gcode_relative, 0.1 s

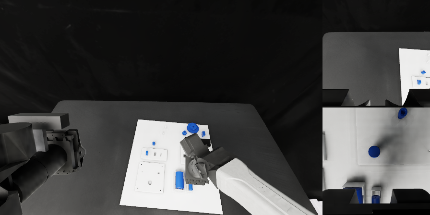R 289 -114 45, 20 -2 -98, -12 -99 0, 12. L 341 248 235, 76 -1 -64, -2 -100 0, 27. Camera 187 33 632, 63 -6 -77, -5 -100 4

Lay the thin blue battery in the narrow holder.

T1 G91 G1 X-0.2 Y-0.2 Z-2.2 A-0.1 B-0.1 C-0.2 S0.0
T2 G91 G1 X0.0 Y0.0 Z0.0 A0.0 B0.0 C0.0 S26.8
